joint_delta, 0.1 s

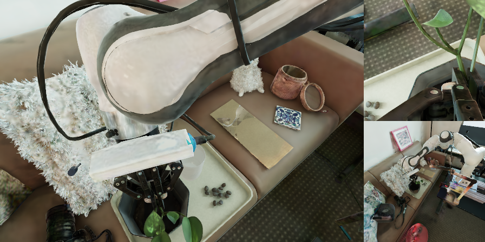R joints -19 72 55 -87 -37 108 65, 506 294 272, -49 13 -86, 39 92 -8, 9. Camera 381 338 697, 49 -39 -78, -60 -80 2

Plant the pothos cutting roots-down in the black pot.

R508520505539514484492491
